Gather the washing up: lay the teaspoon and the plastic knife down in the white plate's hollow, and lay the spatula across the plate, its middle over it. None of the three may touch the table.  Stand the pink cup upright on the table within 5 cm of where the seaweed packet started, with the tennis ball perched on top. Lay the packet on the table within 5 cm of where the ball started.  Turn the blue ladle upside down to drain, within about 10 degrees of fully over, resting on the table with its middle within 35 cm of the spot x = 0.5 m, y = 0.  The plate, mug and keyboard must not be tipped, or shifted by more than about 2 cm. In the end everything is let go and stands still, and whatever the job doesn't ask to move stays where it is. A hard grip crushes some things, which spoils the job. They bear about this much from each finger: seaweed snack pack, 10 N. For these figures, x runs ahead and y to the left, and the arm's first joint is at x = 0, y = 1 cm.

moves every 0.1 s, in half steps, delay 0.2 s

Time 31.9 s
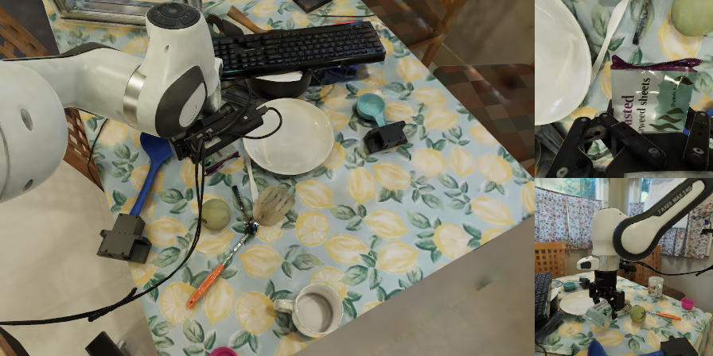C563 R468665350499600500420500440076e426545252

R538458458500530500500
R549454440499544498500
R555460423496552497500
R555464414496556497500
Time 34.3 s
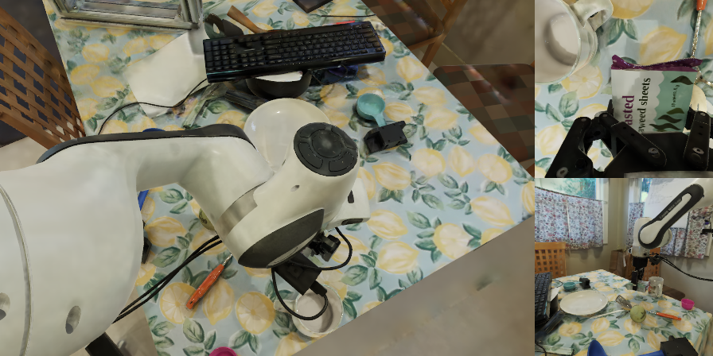C563 R514666299499600501425499566076e434537237

R507534501499506498500
R506526503499506498500
R506524503
R506524503
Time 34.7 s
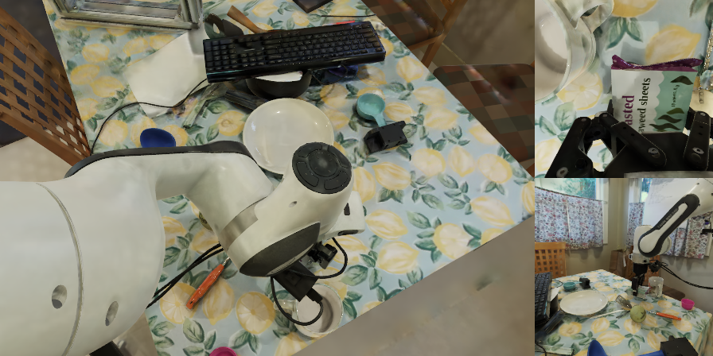C563 R514673298500600501425499567076e436540239

R506522503
R506522503
R506522506
R506522506
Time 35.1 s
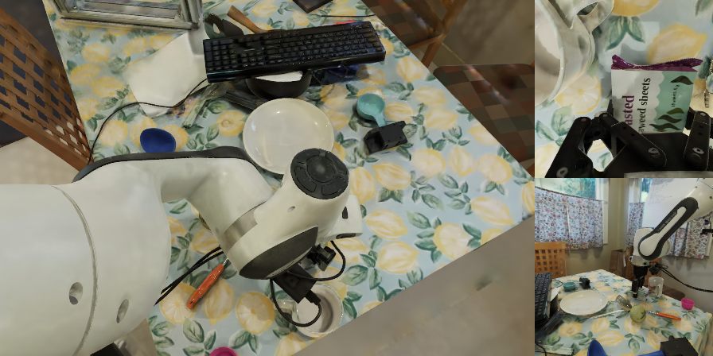C563 R514676298500600501426499567076e437541240

R506518506
R507512508
R507508508
R507504508
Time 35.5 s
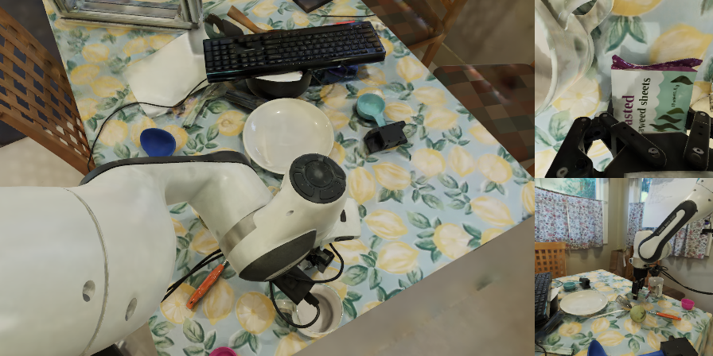C563 R514678297500600501426500567076e437542240

R507504508
R507504508
R506504506
R503504505
hold
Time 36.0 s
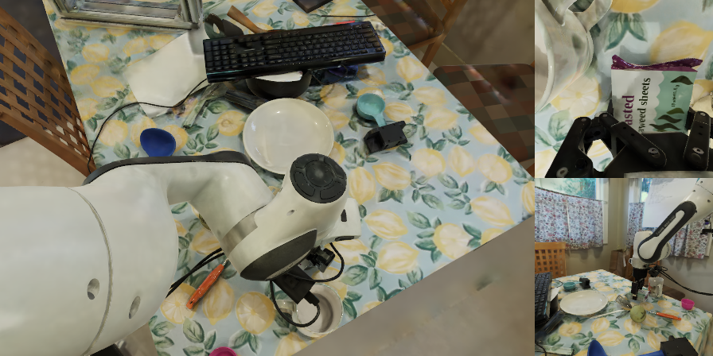C563 R514678298500600501426500568076e437543241

hold
hold
R498498497
R498498497
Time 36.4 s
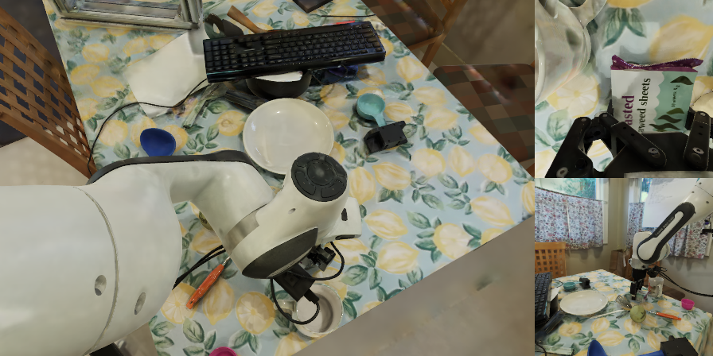C563 R515679299500600501427500568076e438544241

R498498497
R498498497
R498498497
R498498497
R498498497
R499498498
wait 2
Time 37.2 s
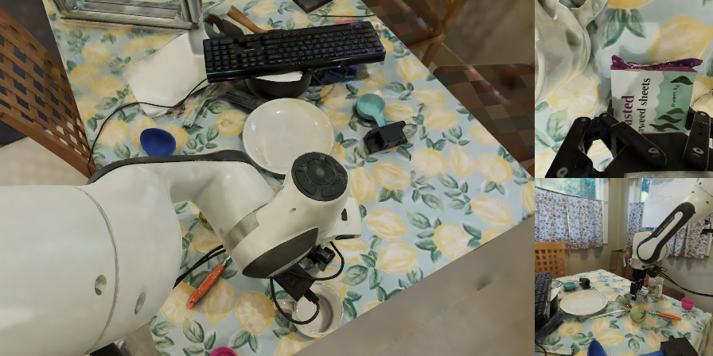C563 R514679298500600500427500568076e438544241

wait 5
R499498498500500500507
R499498498500500500507
R499498498500500500506
hold
hold
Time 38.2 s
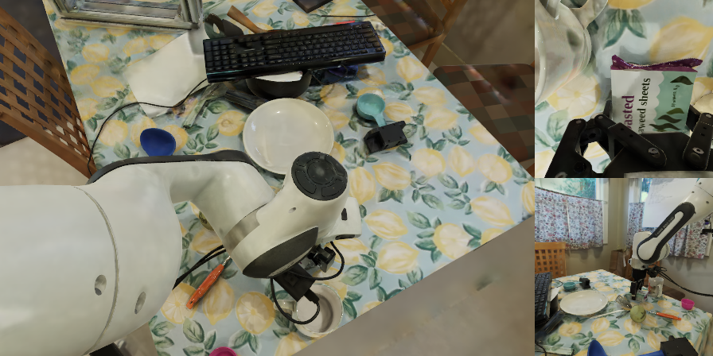C563 R514679298500600500427500568083e438543241

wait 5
R499472498
R499442498
R493418508502494499500
R486402517502488499500
R473420534505474497500
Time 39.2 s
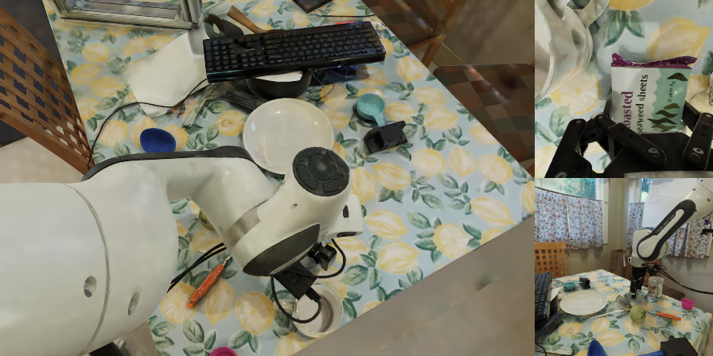C563 R515673299500600501426500568083e436541240

R458442551507462496500
R447468564509452495500
R445484570509448495500
R451494571510446494500
